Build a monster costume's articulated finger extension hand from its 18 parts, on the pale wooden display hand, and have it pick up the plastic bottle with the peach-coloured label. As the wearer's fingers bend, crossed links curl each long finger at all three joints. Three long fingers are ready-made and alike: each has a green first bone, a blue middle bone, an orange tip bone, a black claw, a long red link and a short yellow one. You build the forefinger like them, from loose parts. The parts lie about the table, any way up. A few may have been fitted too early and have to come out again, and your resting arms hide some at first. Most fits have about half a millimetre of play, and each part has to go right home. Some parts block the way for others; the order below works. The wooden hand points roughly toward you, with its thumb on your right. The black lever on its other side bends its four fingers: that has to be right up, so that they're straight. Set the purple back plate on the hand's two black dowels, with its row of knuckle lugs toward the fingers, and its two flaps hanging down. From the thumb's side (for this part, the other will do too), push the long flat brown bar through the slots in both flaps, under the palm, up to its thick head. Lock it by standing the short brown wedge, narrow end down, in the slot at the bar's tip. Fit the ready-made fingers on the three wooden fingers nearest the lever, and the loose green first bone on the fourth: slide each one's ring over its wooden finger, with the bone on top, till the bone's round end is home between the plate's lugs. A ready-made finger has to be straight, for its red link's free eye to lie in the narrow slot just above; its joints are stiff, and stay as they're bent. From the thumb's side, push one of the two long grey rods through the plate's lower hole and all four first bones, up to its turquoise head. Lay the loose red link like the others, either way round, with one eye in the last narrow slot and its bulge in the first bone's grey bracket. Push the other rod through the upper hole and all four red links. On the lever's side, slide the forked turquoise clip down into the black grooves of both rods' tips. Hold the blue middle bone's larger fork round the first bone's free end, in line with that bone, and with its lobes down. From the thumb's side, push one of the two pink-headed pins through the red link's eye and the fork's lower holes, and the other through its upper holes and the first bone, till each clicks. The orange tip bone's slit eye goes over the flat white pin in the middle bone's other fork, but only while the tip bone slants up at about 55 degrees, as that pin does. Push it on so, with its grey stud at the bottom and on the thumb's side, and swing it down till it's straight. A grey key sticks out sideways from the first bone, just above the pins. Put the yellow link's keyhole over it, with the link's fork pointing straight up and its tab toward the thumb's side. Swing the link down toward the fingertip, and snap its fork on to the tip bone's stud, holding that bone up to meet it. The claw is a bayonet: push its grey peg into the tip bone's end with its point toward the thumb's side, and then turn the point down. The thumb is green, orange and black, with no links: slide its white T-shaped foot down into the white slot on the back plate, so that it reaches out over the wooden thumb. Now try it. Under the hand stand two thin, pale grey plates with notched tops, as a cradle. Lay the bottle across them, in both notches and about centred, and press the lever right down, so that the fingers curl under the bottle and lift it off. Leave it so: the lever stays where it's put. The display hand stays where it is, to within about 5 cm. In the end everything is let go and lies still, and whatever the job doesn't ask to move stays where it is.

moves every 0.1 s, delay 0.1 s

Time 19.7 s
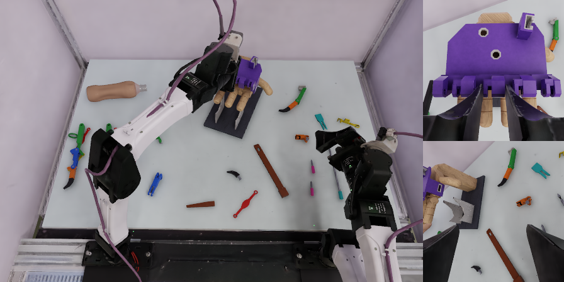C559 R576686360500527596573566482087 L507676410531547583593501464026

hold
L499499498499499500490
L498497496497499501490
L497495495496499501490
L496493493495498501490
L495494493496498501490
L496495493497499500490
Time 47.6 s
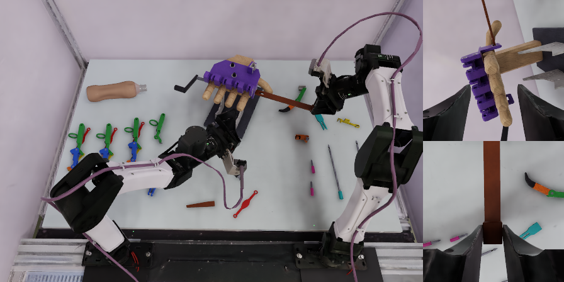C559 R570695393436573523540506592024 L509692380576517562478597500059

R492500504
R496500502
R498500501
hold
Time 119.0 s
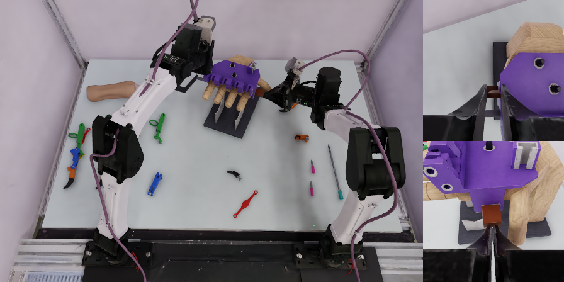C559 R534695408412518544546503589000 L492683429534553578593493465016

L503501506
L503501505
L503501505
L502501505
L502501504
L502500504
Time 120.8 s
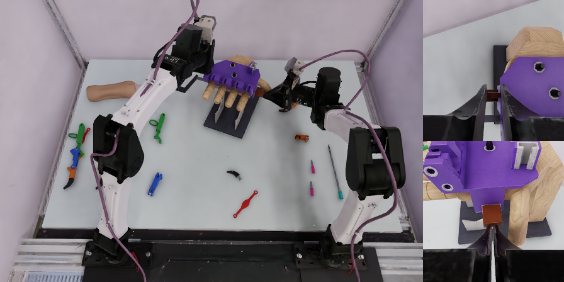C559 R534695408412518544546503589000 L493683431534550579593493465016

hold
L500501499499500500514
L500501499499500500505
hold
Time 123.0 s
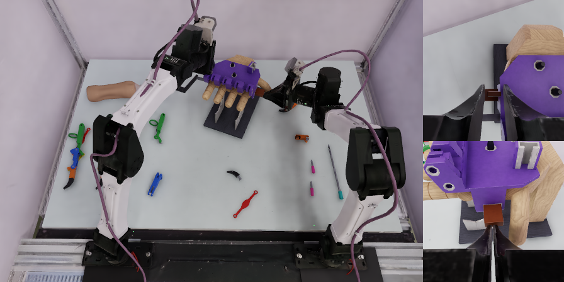C559 R535695407412518544545504589000 L492683429534551579593493464022

R534475474491517496500 L479460479
R530469469486525494500 L476456490500499500500
R532471460481534492500 L461464491498498502500
R536476453477540491500 L444474489497497504500
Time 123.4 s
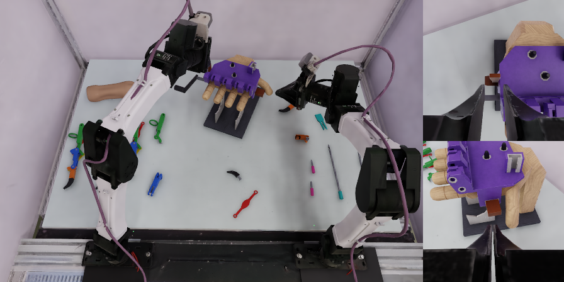C559 R543682401419521555556503582000 L489673425534551579593494464022

R541492445474542492500 L427497481492496506508
R546507440472543492500 L418502471490496507508
R551520438473542492500 L419500462490497507509
R553527436474541492500 L423498459491497506500
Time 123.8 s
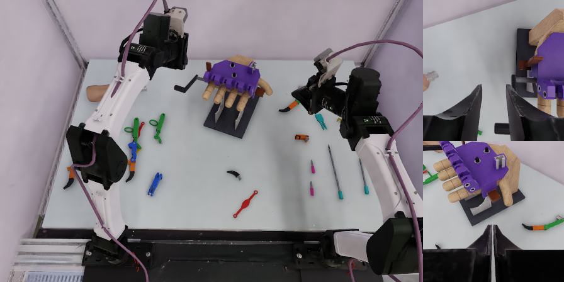C559 R550667385443532576581506559000 L468673423525559577596497471029

R551531437477537492500 L432514463488497507500
R550531440479535493500 L439534468485496508500
R545532448482530493500 L452557479481495510500
R540531455484526494500 L462572486478494511500
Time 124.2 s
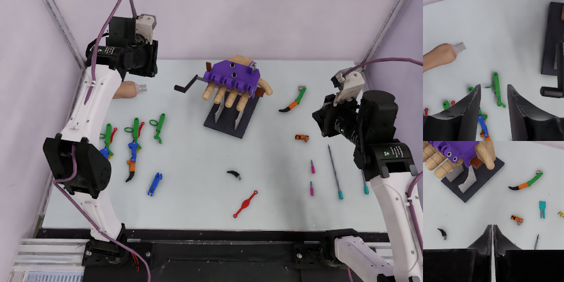C559 R561666367469544584595507531000 L446676415516568572597502477032

R533530464486522494500 L474578492479493512500
R529528470487519495500 L480587496478492513500
R522525482489514496500 L493589493478492513500
R517523490491510497500 L506582492482493512500
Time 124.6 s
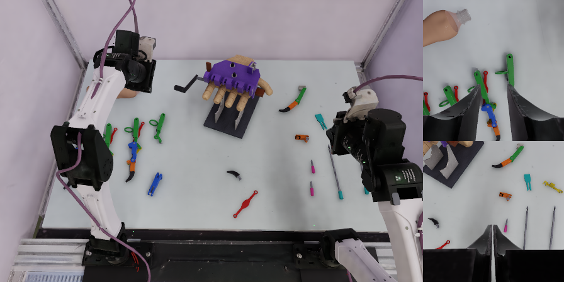C559 R568668355485550585599505515000 L439698414504582557598508481032

R513520497492508498500 L518564490487494509500
R510517499494506498500 L526549489492494506500
R510516500495506499500 L522535493496494504500
R509515501495505499500 L516529494498493504500
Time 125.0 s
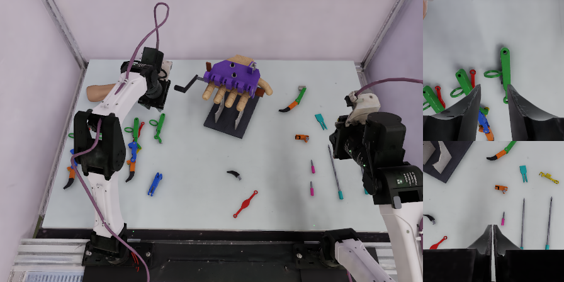C559 R570670354488553584599504511000 L446718411495590544597515480032

R508513501496505499500 L506521495498493503500
R506508501497503499500 L499515496499493502500
R504503501 L496510496499494501500
R502501501 L495507496499495500500
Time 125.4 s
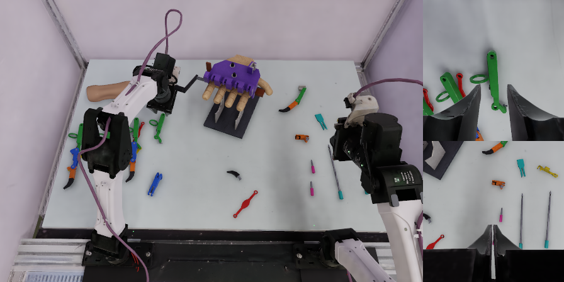C559 R571673354491556582600503508000 L450722411492590543597517482032

L495507496499496500500
L495507495499496500500
L496506496499497500500
L498503497
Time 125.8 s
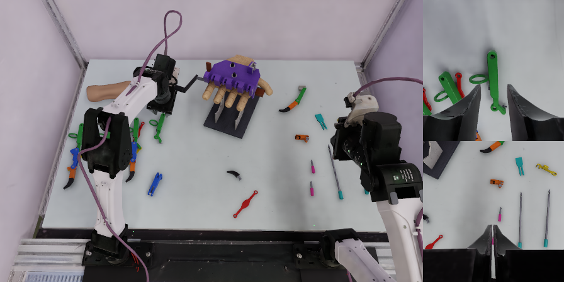C559 R572674354492557582600503507000 L450724410491590542597517484032

L499498500
L499498501
L499498500
L499498500
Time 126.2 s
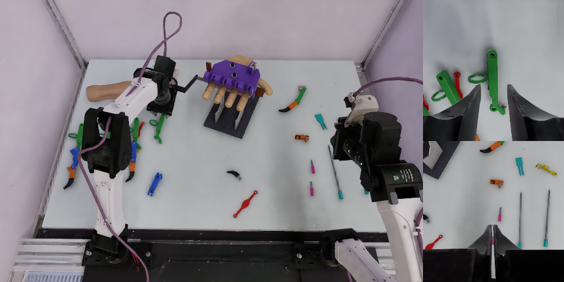C559 R572674354492557582600503507000 L449725410490591541597517485032

L499498500
L499498500
L499498500
L499498500
L499498500
L499497500
L499498500
L499498500
L499498500
L499497501
L500497501
L500497501
L500497500
L501497500
L500506506
L499514511502500500500
L499515511
L498521512
L498527510
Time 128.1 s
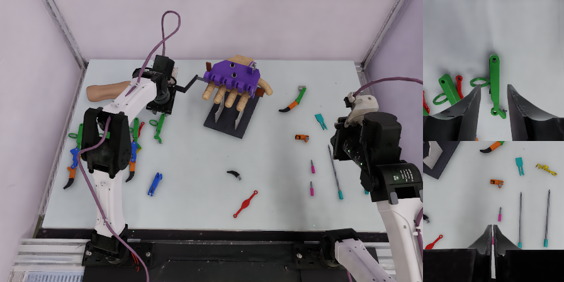C559 R572674354492557582600503507000 L449724412491589544598517486032

L499531509
L499531505497501501500
L500530504497501501500
L500526504
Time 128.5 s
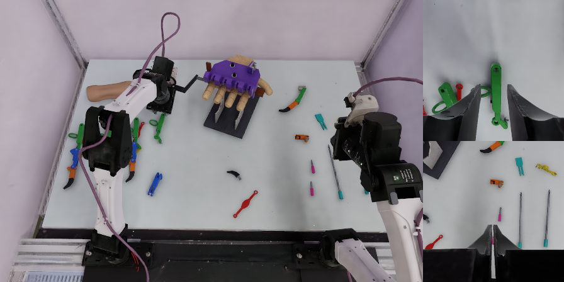C559 R572674354492557582600503507000 L448728414491589545598517487032

L500526505497501501500
L500528503496501501500
L500530502496501501500
L500528502497501501500
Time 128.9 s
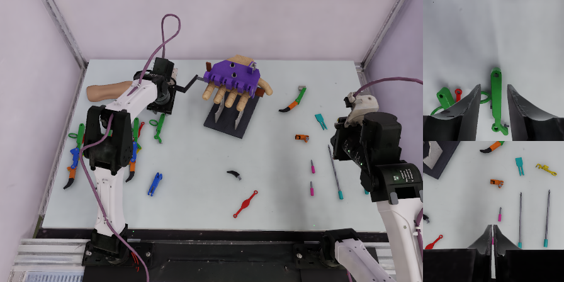C559 R572674354492557582600503507000 L448730415491588546598517487032

L501524502
L500523500497501501500
L500523498496501501500
L500523497495501501500
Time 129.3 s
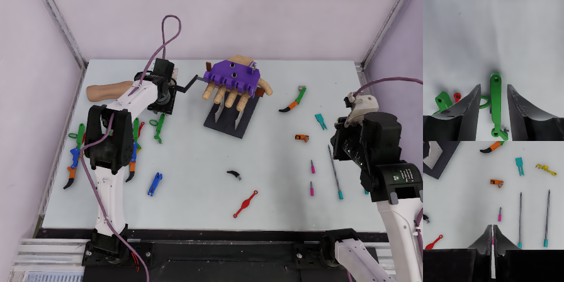C559 R572674354492557582600503507000 L448731417491588547598517487032

L500523497495500501500
L500523497495500501500
L500520497496500501500
L500511499
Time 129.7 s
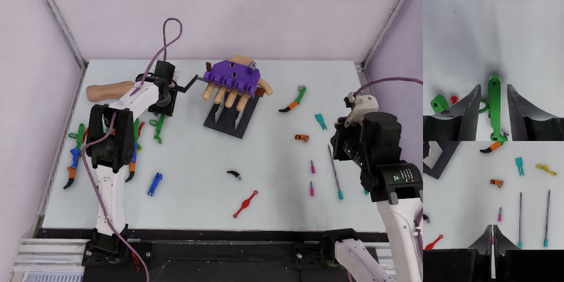C559 R572674354492557582600503507000 L448735416490589544597518486032

hold
L501497501
L500497501
L500498500
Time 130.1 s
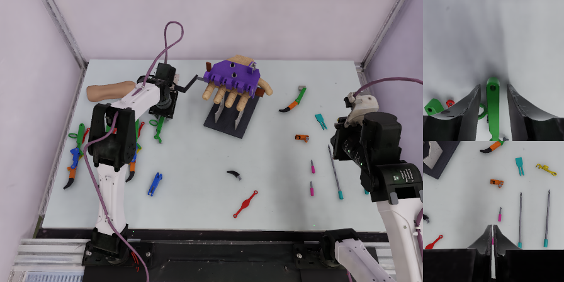C559 R572674354492557582600503507000 L448737416490590543597518486032

L500498500
L500498500
L500498500
L500498500
L500498500
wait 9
L500500500
L500501500
hold
hold
hold
hold
L500501500500500500468
L500501500500500500468
L500501500500500500480
L500500500500500500485
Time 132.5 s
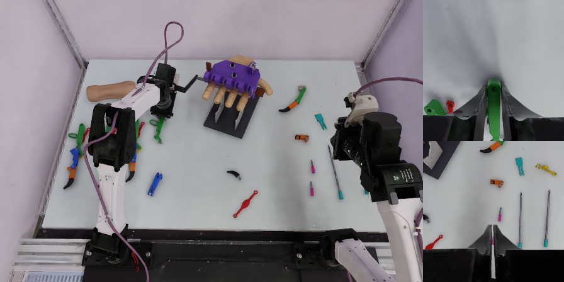C559 R572674354492557582600503507000 L448737416490590543597518486016

L500500500500500500485
L500500500500500500485
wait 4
L500489500
L500477499
L500469499
L500461500
L501463503
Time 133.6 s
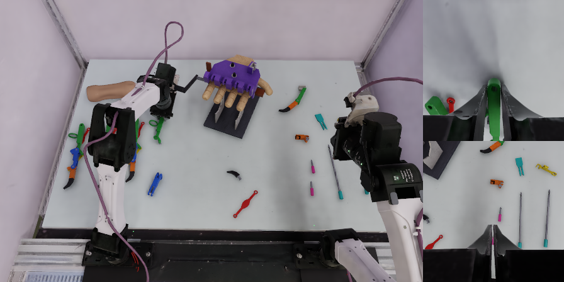C559 R572674354492557582600503507000 L448736415489590541597518485016

L501469502
L500478500
L500484500
L500485501
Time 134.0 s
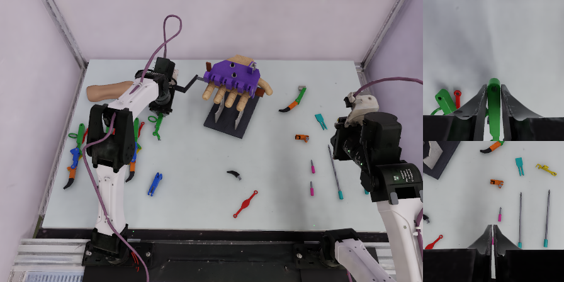C559 R572674354492557582600503507000 L448731415490590542597518486016

L501484502
L501486502
L501488502
L500493501
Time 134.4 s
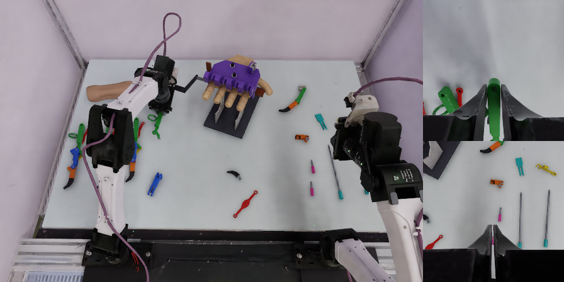C559 R572674354492557582600503507000 L448729415490590543597518486016

L500497501
hold
L500503500
L500502500
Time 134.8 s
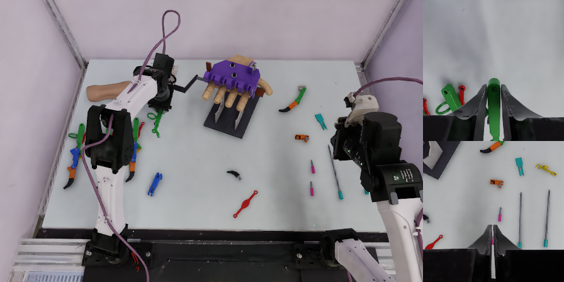C559 R572674354492557582600503507000 L448727416490590543597518486016

L500502500
L500502500
L500502500
L500502500
L500502500
L501502500
L500502500
L500502500
L500502500
L500502500
L500502500
L500502500
R490502511502500507514 L493495498501500498490
R479503523504499514506 L485487497501499497490
R461505538506498526507 L492471488504497490490
R445509550508495536500 L501454480508495484490
R431513552506492544507 L515440468511494477490
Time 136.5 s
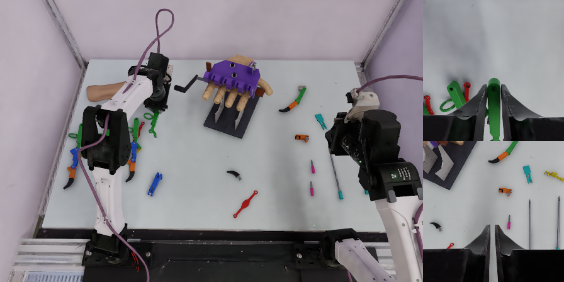C559 R567672359486551585599515507005 L445724414491590544598515489016

R425509549506490549506 L527432465514492472490
R422501537505487552509 L530434461513492468490
R421492526505485554506 L531441458511492467490
R424489511502482553509 L532451453508494465490
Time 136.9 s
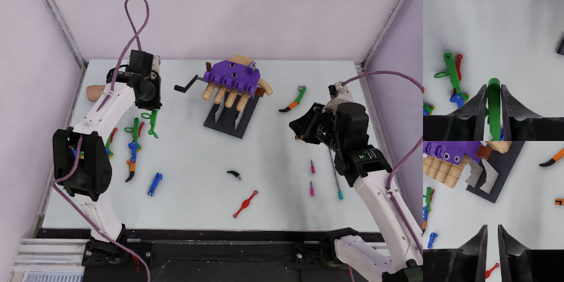C559 R548681372460541582583554513014 L448703402507583556600493497016

R426490499499479552506 L533456450507495464490
R432491482495476550509 L540460451507497460490
R438490469492473548506 L547461454507498455490
R447490454490470544500 L559466467506502451490
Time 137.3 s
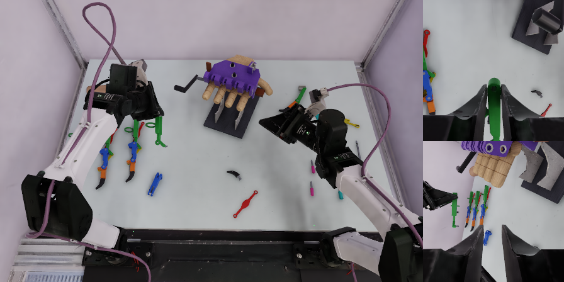C559 R528684374433520571546587519023 L455689385528572564593462501016

R455489443488468541500 L568471478504505449490
R467490439488469535500 L578478491502510449490
R476490438488471529500 L581483498500513450490
R486489445491475522500 L579484499498516452490
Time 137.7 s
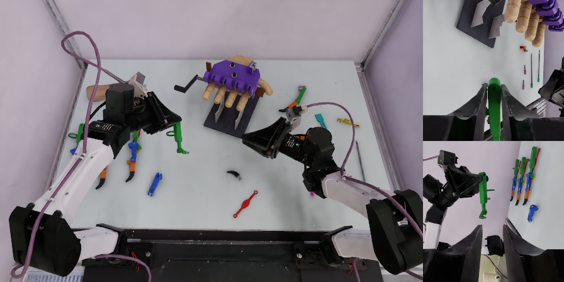C559 R515685361413500549507599511025 L471684376556551566568426499016

R491490450493479517500 L575484497497517454490
R496493464496485511500 L565485490496519460490
R498497476497490507500 L556485482496519464490
R500501485498495504500 L544485481499516472490
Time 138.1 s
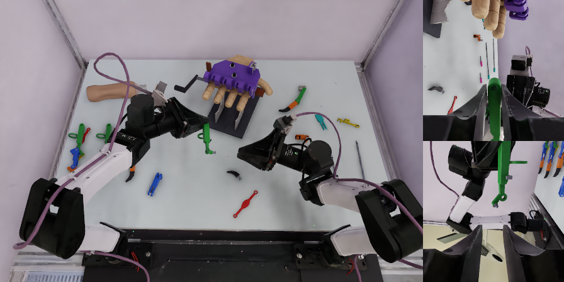C559 R512682350406488533489599504025 L491685375579529555535406500016

R500505489498497502500 L535490482500513478490
R500507490 L523493487501509486490
R500509491 L513495492501507491490
R500508493 L507497495501505495490
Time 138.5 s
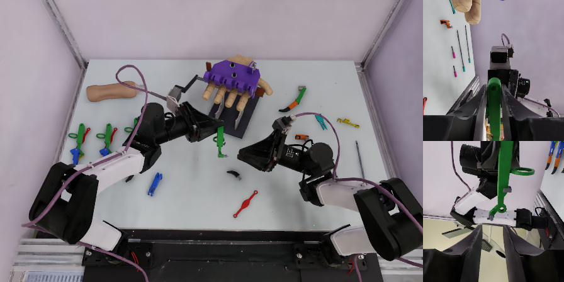C559 R512681348406486531486599504025 L500682371588514546516401499016

R500505496 L505501496501504497490
R500502499 L505505496500504498490
L505507496499504499490
L504508496499503500490
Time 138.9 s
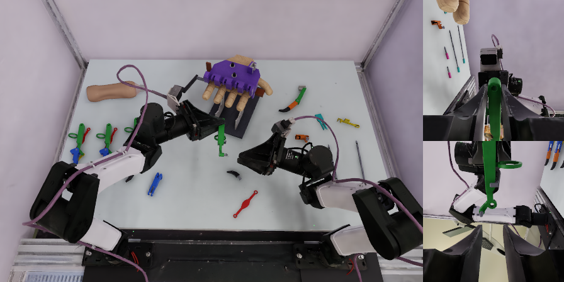C559 R512683347406486530486599502025 L501680371589510545512401497016

L503506497
L502502497
L501500499
L501501500
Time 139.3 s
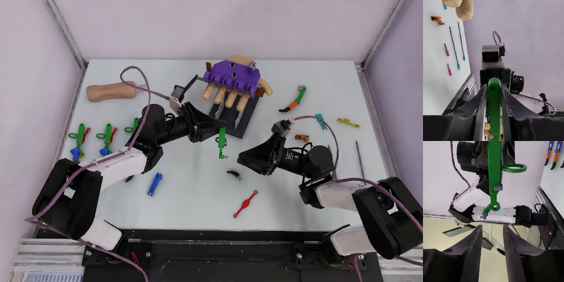C559 R512683347406486530486599502025 L502682370590510543512401497016

hold
hold
hold
hold
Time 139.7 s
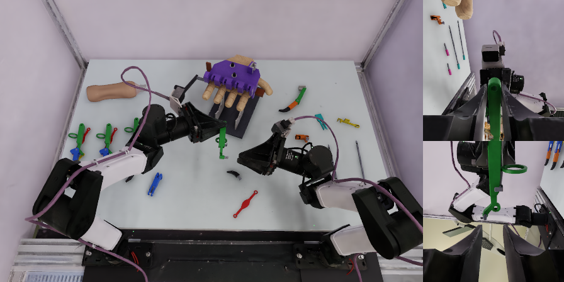C559 R512683347406486530486599502025 L502682370590510543512401497016

hold
R491499504501501498500
R483498507501502497500
R483498508501502497500
R483493514502504498500
R485492518503506499500
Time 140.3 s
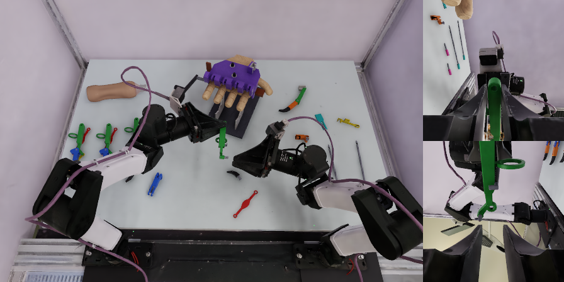C559 R508684345404489527489599501025 L502682370590510543512401497016

R484493518503506499500
R487493516503505499500
R489493515503505499500
R490492515503504500500
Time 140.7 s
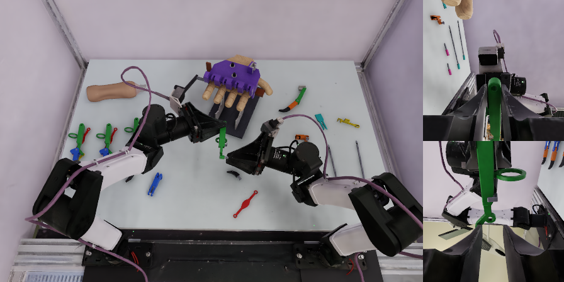C559 R504684347405490529490599501025 L502682370590510543512401497016

R489491514503503500500
R489491513502503500500
R489490513503503501500
R492490511503503501500
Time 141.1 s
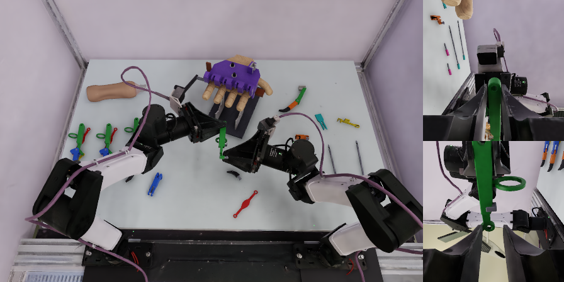C559 R501684349405491530491600501025 L502682370590510543512401497016

R494492511503503501500
R495491510503503501500
R496491510503503501500
R496491510503503501500
R496491510503503501500
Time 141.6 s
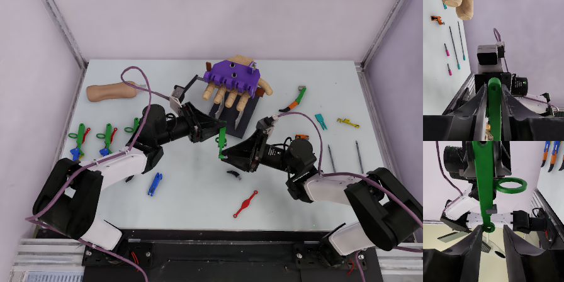C559 R500684349405491529491600501026 L502682370590510543512401497016

R496491509503503501500
R498492508503504501500
R500494506502503501500
hold
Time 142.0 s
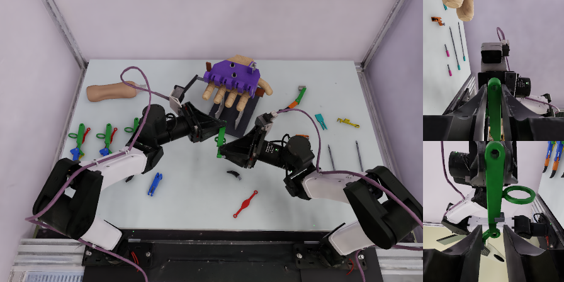C559 R499681352406489532490599504026 L502682370589510544512401498016

R502502497
R502502496
R502502496
R502502496
R502502496
R501502496
R501502496
R501502497
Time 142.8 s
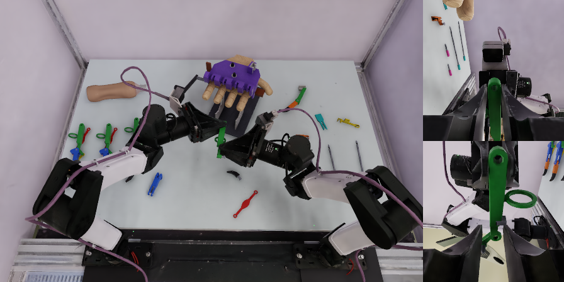C559 R499681352406489533490599504026 L502682370590510543512401498016

R501502498
R501501498
hold
hold
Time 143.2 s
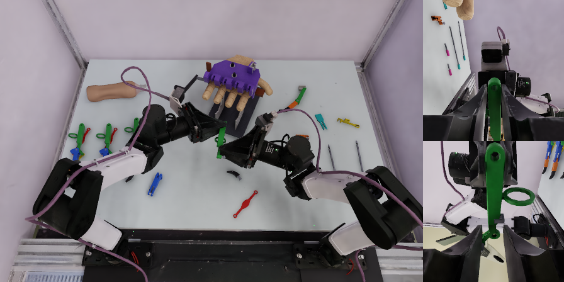C559 R499682352406489532490599503026 L502682370590510543512401498016

hold
R500500501500500500475
R500500501500500500475
R500500500500500500484
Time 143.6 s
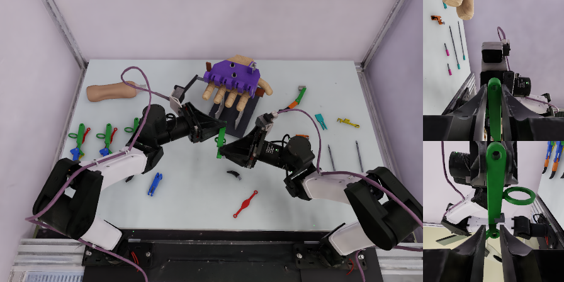C559 R499682351406490532490599504013 L502682370590510543512401498016

R500499500500500500492 L499499502
R500499500500500500492 L499499502
R500499500500500500492 L499499502
L499499502
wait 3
L500500501500500500514
L500501500500500500511
L500501500500500500510
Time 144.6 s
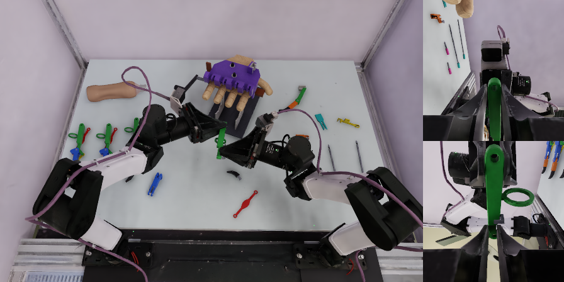C559 R499682351406490532490599503009 L502682369590510542512401498021

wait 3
L489500494
L478500489
L467498484
L461493482
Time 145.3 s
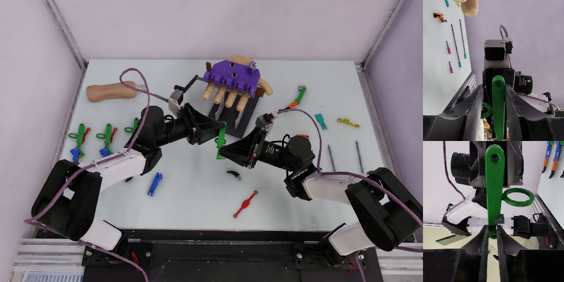C559 R499682351406490531491600503009 L499683369590511543513401499027

L461489491505497504500
L463489500509494509500
L462493511513488519500
L460495519517483527500
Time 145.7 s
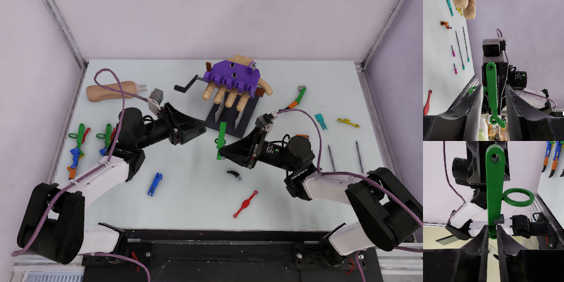C559 R499682351405490531491600503009 L487679368586511550516402494027

R504496515499505499492 L455494520519480535500
R508493530498509497492 L449495518519478540500
R516488549496515495492 L440501509516479544500
R523482563495520494492 L435506501513480547500
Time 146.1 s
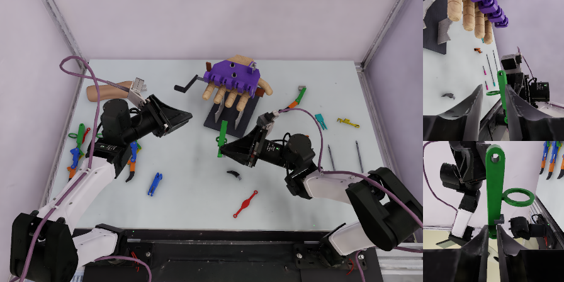C559 R500682355406492535492600501009 L475675373570522568546413480027

R523494558496518494492 L429509490508482550500
R521510549495513495492 L427509481505484552500
R514526535495507495492 L426508471502487551500
R509534529495504496492 L427508464499489550500
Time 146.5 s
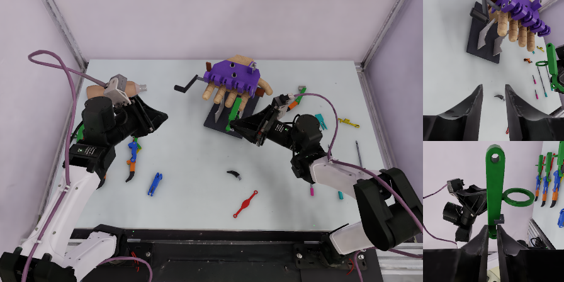C559 R508678371413496550496600501009 L457673371544537582581444482027

R503523518498501498492 L435509462496491545500
R500506509 L444508463495494539500
R499497504503499500492 L455507468494496532500
R500497504 L462506472494497526500
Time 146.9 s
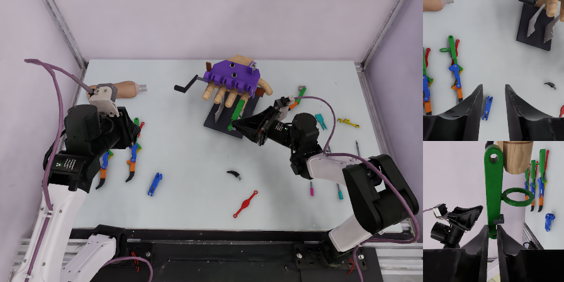C559 R510686376415501552498600496009 L440674362520549585598481488026

R500497504 L475503481495498517500
R500497504 L484500489497498510500
R500498504 L491498495499498505500
R499499502 L494497498
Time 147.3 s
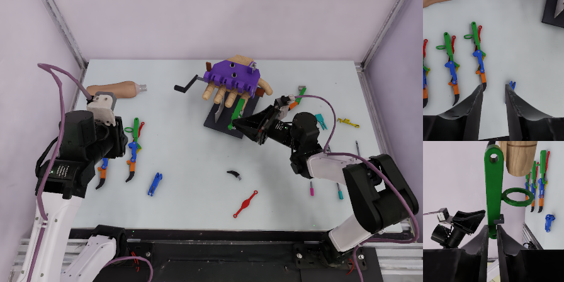C559 R510686376415500552498600497009 L433676356510555583599498490026

R499500501 L496495499
L497494499
L498494499
L499495500
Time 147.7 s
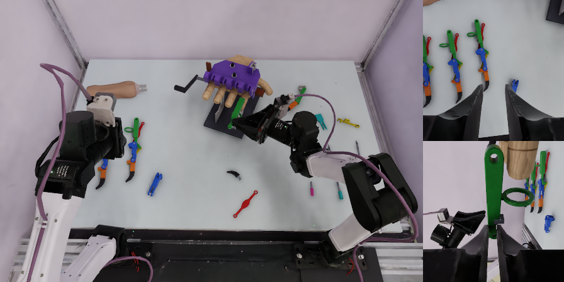C559 R510686377414500552499600497009 L432676356508556583600500490026

L499497500
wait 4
R501500503
R501500506
R502501507
